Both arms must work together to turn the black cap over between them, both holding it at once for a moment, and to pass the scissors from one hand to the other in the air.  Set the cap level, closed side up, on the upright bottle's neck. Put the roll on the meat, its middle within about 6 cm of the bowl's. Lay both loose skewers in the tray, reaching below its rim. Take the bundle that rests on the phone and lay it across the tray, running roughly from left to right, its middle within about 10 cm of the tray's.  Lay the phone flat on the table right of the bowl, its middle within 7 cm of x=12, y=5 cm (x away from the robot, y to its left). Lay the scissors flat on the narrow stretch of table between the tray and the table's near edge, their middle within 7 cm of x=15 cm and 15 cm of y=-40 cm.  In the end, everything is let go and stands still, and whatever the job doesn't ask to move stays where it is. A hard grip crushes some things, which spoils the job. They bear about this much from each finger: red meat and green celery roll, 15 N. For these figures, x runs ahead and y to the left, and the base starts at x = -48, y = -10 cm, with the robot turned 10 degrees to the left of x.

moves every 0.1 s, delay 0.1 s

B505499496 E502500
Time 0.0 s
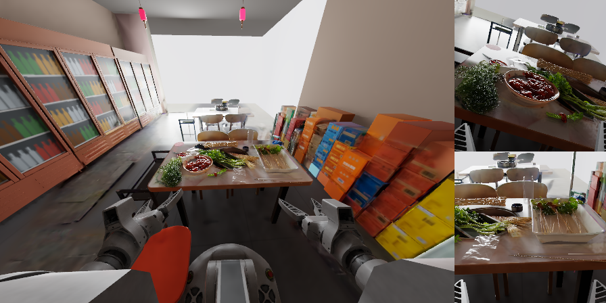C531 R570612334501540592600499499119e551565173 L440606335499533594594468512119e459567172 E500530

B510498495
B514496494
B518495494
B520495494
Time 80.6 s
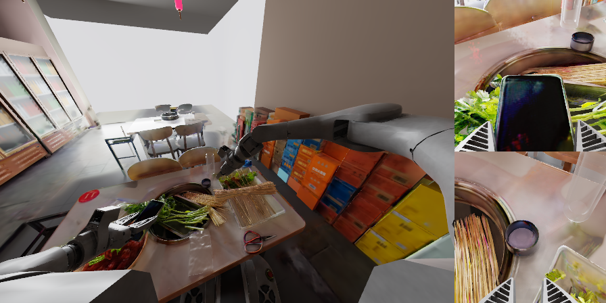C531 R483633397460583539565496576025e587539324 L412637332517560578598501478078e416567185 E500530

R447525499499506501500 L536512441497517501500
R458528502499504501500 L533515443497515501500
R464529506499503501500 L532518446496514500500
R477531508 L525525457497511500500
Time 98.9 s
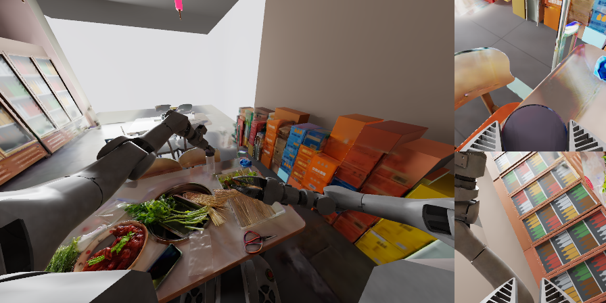C531 R506592346402485512481585450022e623570277 L467618449530576558589500455063e428540320 E500530

hold
hold
hold
hold
hold
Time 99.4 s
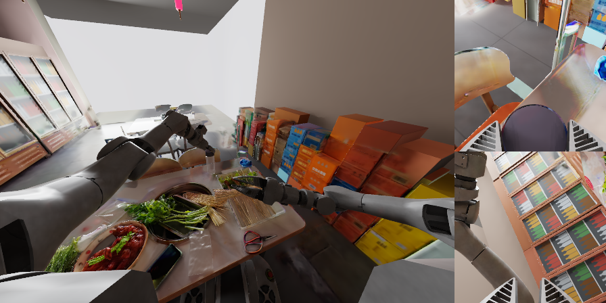C531 R506592346402485512481585450022e623570277 L467619449530576558589500455063e428540320 E500530

L500501500
L499502500
L499502500
L499503501
L499503501
L499504501
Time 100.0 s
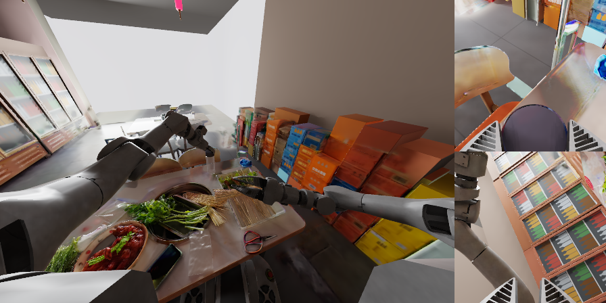C531 R506592346402485512481585450022e623570277 L467620449530576558589500455063e428541320 E500530

L500505501
L500506501
L499506501
L499506501
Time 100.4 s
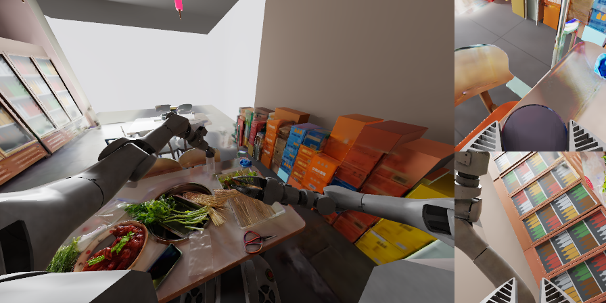C531 R506592346402485512481585450022e623570277 L467621449530576558589500455063e429541320 E500530

L499505500e498505498
L499506500e498505498
L501506500
L500504500
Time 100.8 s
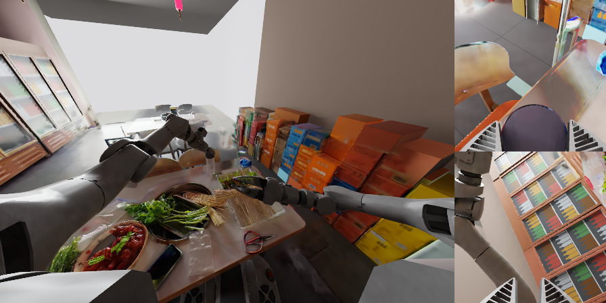C531 R506592346402485512481585450022e623570277 L467623449530576558589500455063e429542320 E500530

L499505500
L500500500
L500500500
L500500500
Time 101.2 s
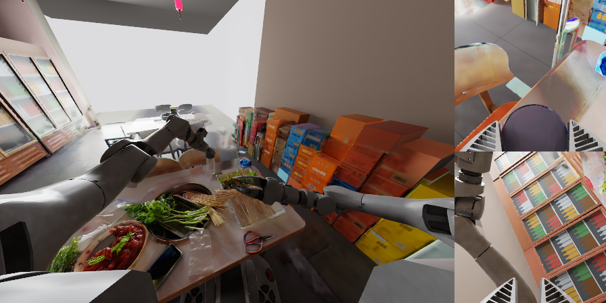C531 R506592346402485512481585450022e623570277 L468623450530575559589500454063e429542320 E500530

L499500500
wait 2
L498500500
L498501499
L498502499
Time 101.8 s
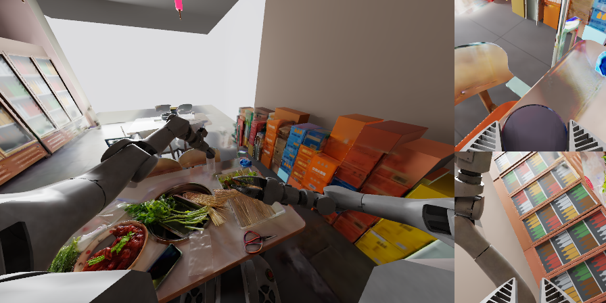C531 R506592346402485512481585450022e623570277 L468623450530575558589500455063e430542320 E500530

L498502500
L498503500
L498504500
L499504499
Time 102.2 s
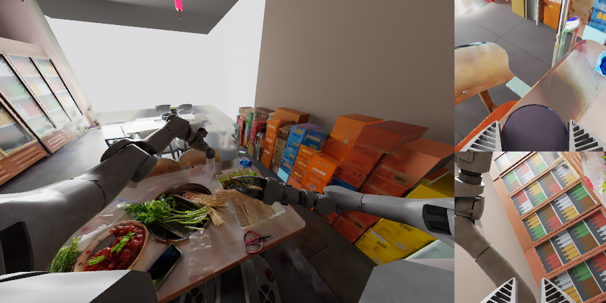C531 R506592346402485512481585450022e623570277 L468623450530575559589500455063e430542320 E500530

L499503499
L499504499
L499504499
L500500500
hold
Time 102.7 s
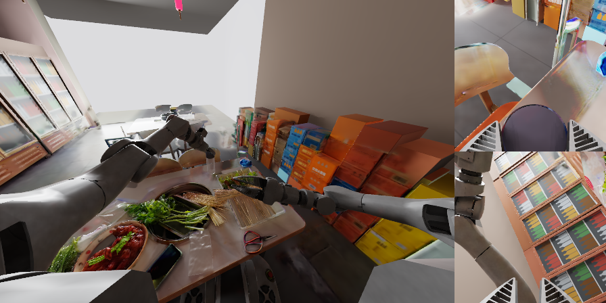C531 R506592346402485512481585450022e623570277 L468623450530575559589500455063e430542320 E500530

hold
hold
hold
L500501500500500500523
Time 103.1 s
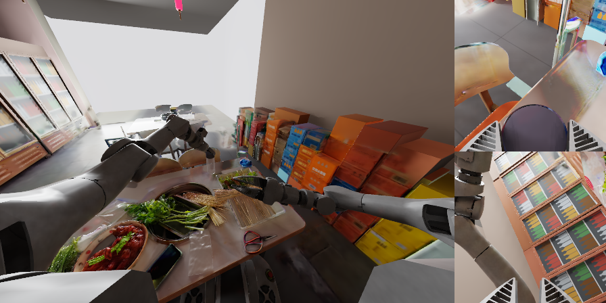C531 R506592346402485512481585450022e623570277 L468623450530575559589500455063e430542320 E500530

L500501500500500500523
L500500500500500500514
hold
hold
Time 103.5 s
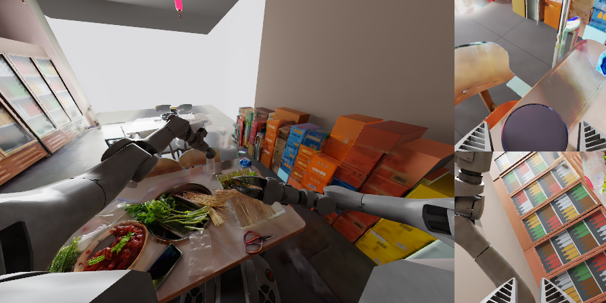C531 R506592346402485512481585450022e623570277 L467623450530576558589500455085e430542320 E500530

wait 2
L500498499
L499496498
L495488494
L492479490
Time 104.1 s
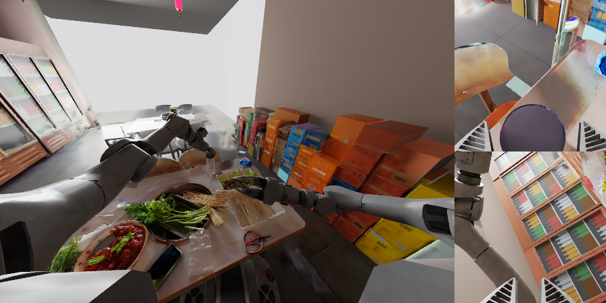C531 R506592346402485512481585450022e623570277 L468622449530576558589500454085e428542320 E500530

L489469484
L487464480
L487466482
L488470484
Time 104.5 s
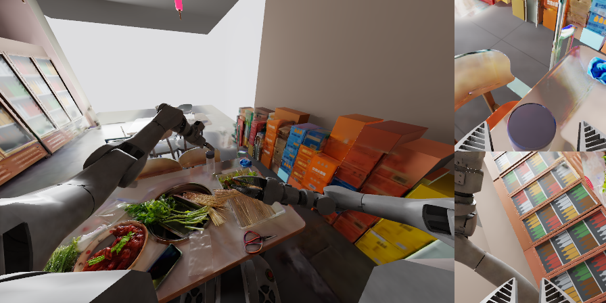C531 R506592346402485512481585450022e623570277 L464609443530575558589500455085e420544316 E500530

L491478488
L494485492
L497493496
L498497499
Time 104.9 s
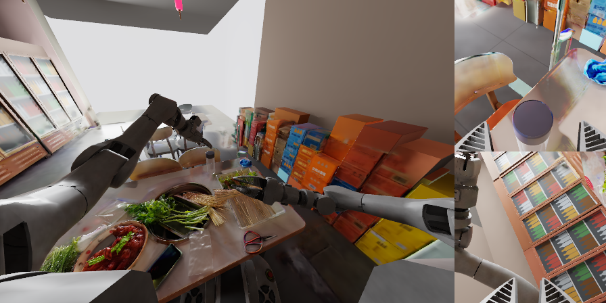C531 R506592346402485512481585450022e623570277 L462601438529576558589500455085e416544314 E500530

hold
hold
hold
hold
hold
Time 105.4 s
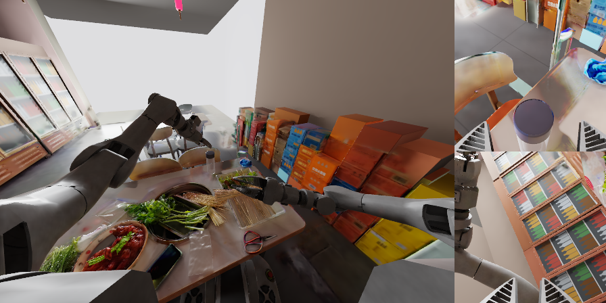C531 R506592346402485512481585450022e623570277 L461601438529576558589500455085e416543314 E500530

hold
hold
hold
hold
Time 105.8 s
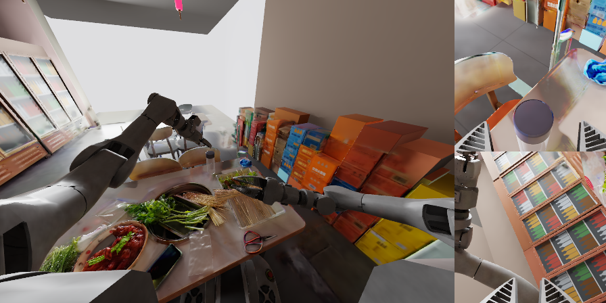C531 R506592346402485512481585450022e623570277 L461601438530576558589500455085e416543314 E500530

hold
hold
hold
hold
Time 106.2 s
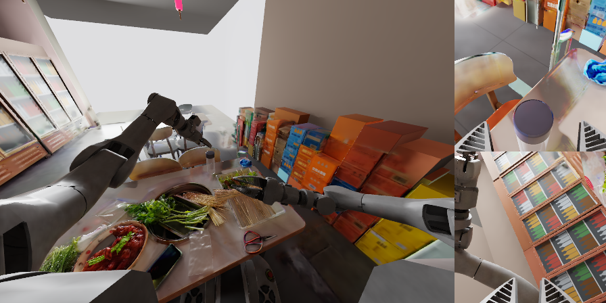C531 R506592346402485512481585450022e623570277 L461601438530576558589500455085e416543314 E500530

hold
hold
hold
hold
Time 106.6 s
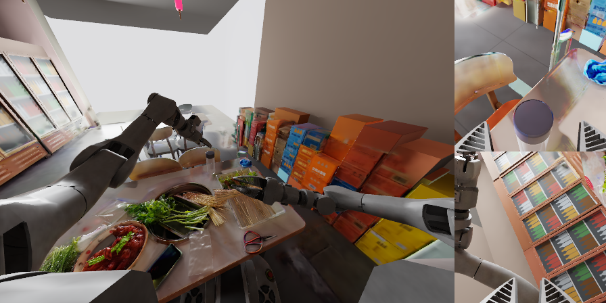C531 R506592346402485512481585450022e623570277 L461601438530576558589500455085e416543314 E500530

done
